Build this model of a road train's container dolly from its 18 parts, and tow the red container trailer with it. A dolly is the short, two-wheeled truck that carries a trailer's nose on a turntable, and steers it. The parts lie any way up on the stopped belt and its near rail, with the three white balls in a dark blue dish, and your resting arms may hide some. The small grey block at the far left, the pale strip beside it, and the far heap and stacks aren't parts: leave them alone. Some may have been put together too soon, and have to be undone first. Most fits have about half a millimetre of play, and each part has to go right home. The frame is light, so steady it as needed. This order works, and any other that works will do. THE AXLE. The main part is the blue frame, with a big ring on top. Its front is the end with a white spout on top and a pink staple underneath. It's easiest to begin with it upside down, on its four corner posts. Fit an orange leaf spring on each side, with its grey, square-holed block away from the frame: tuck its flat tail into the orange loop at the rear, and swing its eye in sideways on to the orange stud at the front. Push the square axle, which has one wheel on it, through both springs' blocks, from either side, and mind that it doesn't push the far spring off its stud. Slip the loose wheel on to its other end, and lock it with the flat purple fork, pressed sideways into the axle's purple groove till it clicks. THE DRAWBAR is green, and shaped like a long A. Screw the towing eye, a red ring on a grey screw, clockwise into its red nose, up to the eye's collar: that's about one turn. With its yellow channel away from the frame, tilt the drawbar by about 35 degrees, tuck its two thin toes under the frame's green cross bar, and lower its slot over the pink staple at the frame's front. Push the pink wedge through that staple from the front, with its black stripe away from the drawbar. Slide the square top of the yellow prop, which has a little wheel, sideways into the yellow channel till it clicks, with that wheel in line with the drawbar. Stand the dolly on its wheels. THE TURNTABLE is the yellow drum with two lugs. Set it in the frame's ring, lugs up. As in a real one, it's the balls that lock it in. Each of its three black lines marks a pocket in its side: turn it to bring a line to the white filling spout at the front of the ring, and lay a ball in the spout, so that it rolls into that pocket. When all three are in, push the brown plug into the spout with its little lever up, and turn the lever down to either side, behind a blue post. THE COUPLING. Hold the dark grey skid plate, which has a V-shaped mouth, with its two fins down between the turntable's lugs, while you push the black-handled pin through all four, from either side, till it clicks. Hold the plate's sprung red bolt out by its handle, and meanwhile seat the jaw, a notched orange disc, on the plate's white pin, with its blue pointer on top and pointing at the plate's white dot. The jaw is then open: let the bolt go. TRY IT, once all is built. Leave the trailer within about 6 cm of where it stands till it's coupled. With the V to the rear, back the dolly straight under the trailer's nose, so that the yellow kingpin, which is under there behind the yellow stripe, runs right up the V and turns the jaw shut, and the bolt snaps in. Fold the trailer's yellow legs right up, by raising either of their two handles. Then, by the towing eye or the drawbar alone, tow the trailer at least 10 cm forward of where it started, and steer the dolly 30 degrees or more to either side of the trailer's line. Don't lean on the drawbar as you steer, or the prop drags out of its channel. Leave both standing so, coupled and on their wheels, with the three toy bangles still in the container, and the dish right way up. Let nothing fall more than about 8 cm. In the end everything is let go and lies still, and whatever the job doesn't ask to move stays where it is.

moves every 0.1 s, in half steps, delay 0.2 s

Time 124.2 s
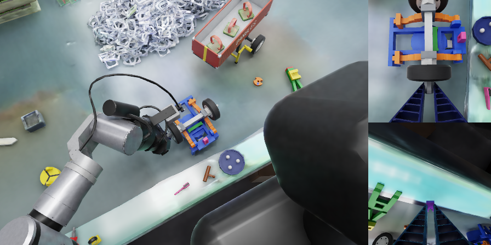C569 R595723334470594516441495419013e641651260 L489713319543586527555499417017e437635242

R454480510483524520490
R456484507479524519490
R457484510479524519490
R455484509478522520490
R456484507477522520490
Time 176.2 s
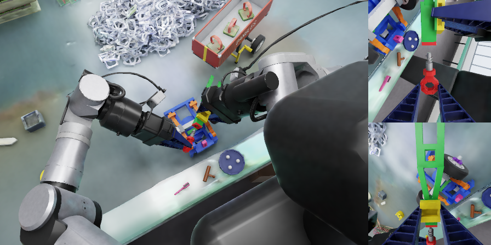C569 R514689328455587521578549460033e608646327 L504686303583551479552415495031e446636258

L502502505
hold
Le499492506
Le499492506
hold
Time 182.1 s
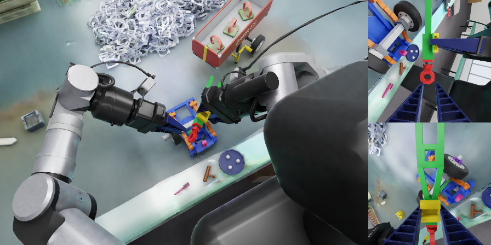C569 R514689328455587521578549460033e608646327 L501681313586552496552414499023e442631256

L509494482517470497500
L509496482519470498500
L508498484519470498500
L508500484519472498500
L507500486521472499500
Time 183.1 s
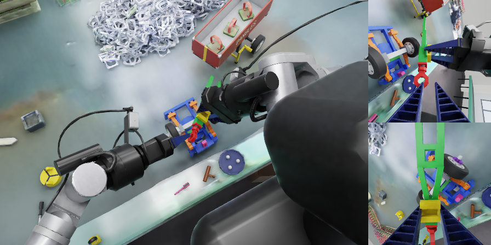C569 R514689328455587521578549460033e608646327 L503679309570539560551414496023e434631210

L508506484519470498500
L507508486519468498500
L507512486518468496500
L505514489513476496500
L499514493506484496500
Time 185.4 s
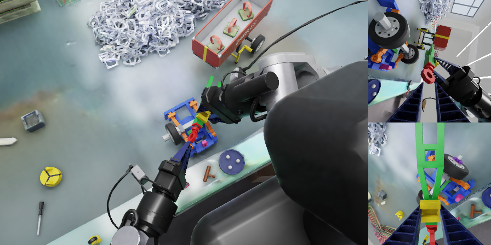C569 R514689328455587521578549460033e608646327 L504685306537517591468410529023e464650181

L503500499462484407500
L503500499462484407500
L503502499461482409500
L503502499461482409500
L504498500462484407500
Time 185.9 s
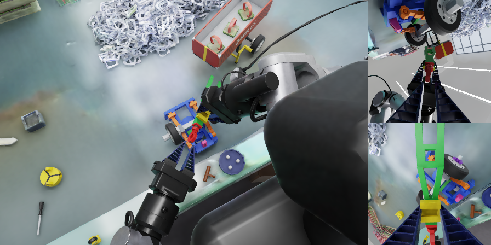C569 R514689328455587521578549460033e608646327 L504685306536517592410483539023e463650182

L503498499464484408500
L504498500464484408500e512504495
L504498500463482405500e513504493
L500498500460480401500
L503496499461482404500
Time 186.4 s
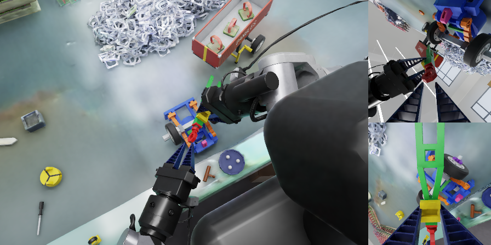C569 R514689328455587521578549460033e608646327 L504685306537517591430570514023e463649181

L503496499462482407500
L502496501464482408500
L502496501464482408500
L502496501465482406500
L502496501464484408500
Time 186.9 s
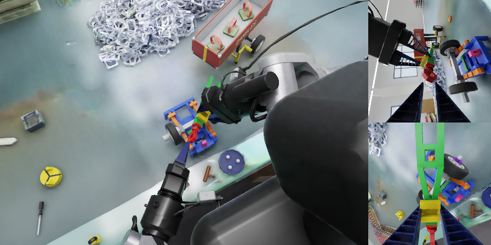C569 R514689328455587521578549460033e608646327 L504686306537518591514596476023e464649180

L500498500462484407500
L502496501464484408500
L502496501481492450500
L502496501496500491500
L502496501
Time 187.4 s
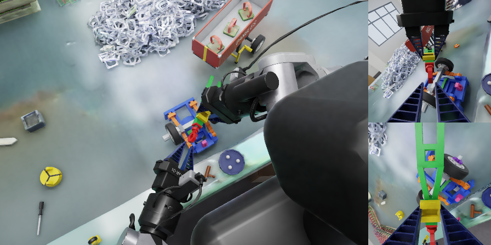C569 R514689328455587521578549460033e608646327 L504686306537517591578548460023e462648181

L504498502
hold
hold
hold
hold
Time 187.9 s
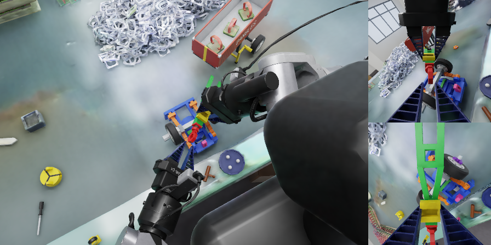C569 R514689328455587521578549460033e608646327 L504685306537518591577548459023e461648182

L504500509502500501500
L509502518
L508506520501500503500
L504504511
L503504508
L504506511501500503500
L503506513
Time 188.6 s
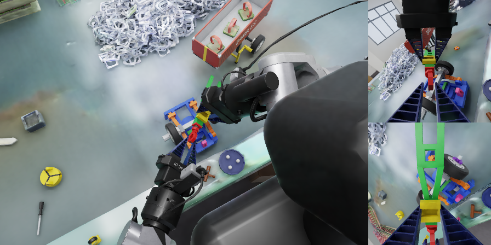C569 R514689328455587521578549460033e608646327 L506686309537517591577550459023e462651184

L504504511
L504504511
L503504508
L500504504
hold
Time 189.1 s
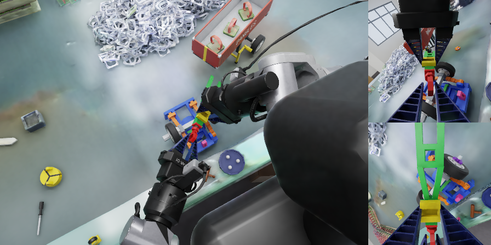C569 R514689328455587521578549460033e608646327 L507686312537517591576551460023e462653186

hold
hold
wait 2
L500502500502500501478
L500500500502500501478
L500500500500500500491
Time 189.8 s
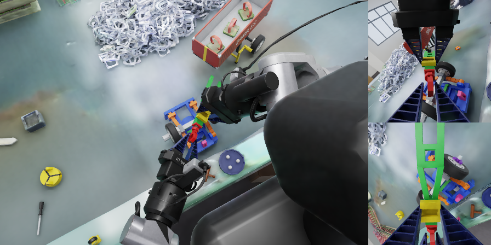C569 R514689328455587521578549460033e608646327 L507686313537517591576551460010e462653187

L501498498500500500493
L501498498500500500493
L500500500500500500493
hold
hold
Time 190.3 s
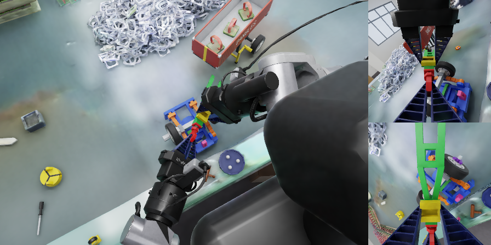C569 R514689328455587521578549460033e608646327 L507687312537517591576551460009e463654187

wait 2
L500500500504502509493
L501500503508504520493
L502500505513506531493
L504500506518508540493
L503500504521510551493
L501500503525510562493
L502500501531512572493
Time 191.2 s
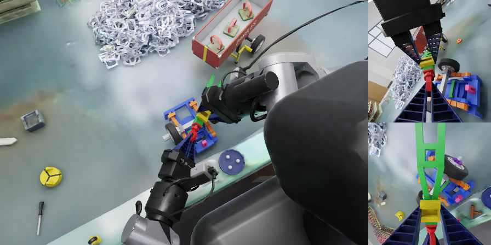C569 R514689328456587521578549460033e608646327 L507687313537517591551578464009e464654187

L500500500534514580493
L500498500533514582493
L500498500533514582493
L502500501534516582493
L501500503534516582493
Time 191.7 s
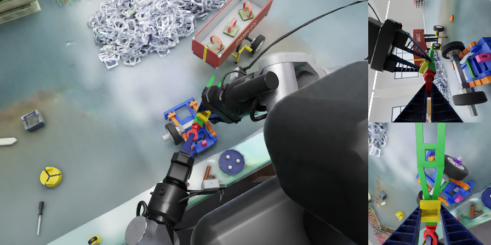C569 R514689328456587521578549460033e608646327 L507687313537517591478597491009e468656186

L500498500534514582493e540512491
L498498499534514582493e548514489
L498498499533514582493
L500498500533514582493
L500498500534514582493
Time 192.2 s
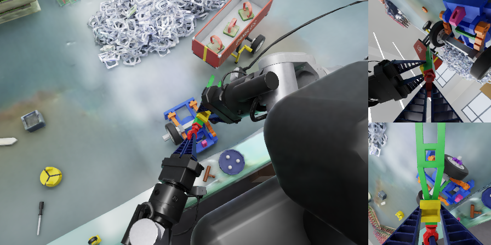C569 R514689328455587521578549460033e608646327 L507687313537517591417550524009e476659184

L500498500534516582493
L500498500533516582493
L500500504533514582493
L503500504534514582493
L502500501534516582493
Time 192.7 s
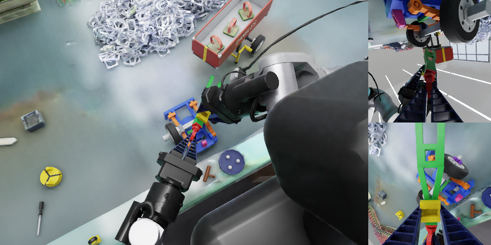C569 R514689328455587521578549460033e608646327 L507687313537517591415466540009e482661184

L500498500533516582493
L500498500533514582493
L501498503534514582493
L501498503534516582493
L500498500534516582493
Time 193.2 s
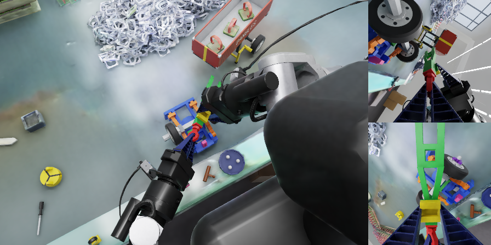C569 R514689328456587521578549460033e608646327 L507687313537517592474407527009e485662185

L500498500534516582493e507502499
L500498500534514584493
L503498504534514582493
L503500504533514582493
L503500504533514582493
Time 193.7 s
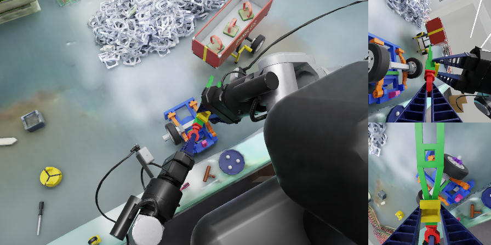C569 R514689328455587521578549461033e608646327 L507687314537516592551414494009e485662185

L502498501534516584493
L500498500534516584493
L500498500534516582493
L503500504534514582493
L504500506534514582493e395472521
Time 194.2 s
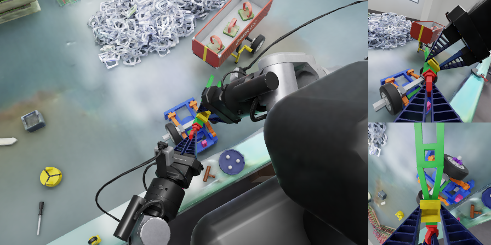C569 R514689328455587521578549461033e608646327 L507687314537517591592483465009e479660185

L505500503534516584493
L502500501534516584493
L501500498534516584493
L500500500534516582493
L500500500534516582493
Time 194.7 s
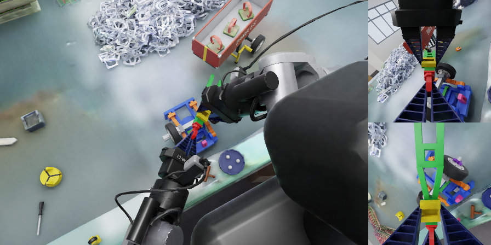C569 R514689328455587521577549460033e608646327 L508687314537517591567563461009e466656187

L500500500534516584493
L500500500534514582493
L499500502534514582493
L499500502534514582492
L500500500534516582493
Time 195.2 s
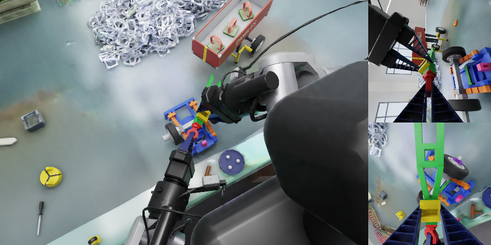C569 R514689328455587521577549460033e608646327 L508687314537517591494599484009e466656187

L500498500534516582493
L500498500519508548493
L499498502504500509493
hold
L500498500
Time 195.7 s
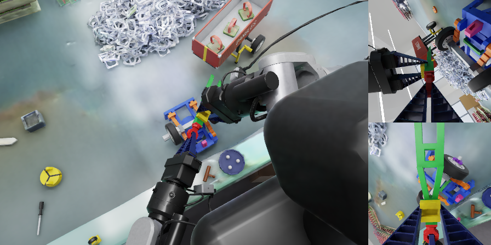C569 R514689328455587521577549460033e608646327 L508687314537517591445583507009e469657186

L500500500
hold
hold
hold
hold
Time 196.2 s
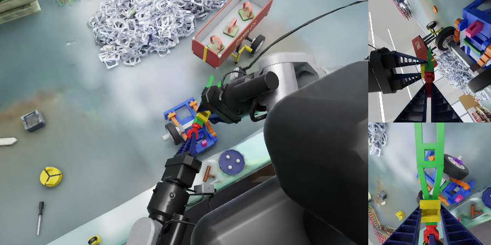C569 R514689328455587521577549460033e608646327 L508687314537517592445583507009e470657186

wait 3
L499500497
L501500494
L500500496
hold
R500498504
R500498504
hold
hold
L501498498500500500514
L501498498500500500512
L501500498500500500509
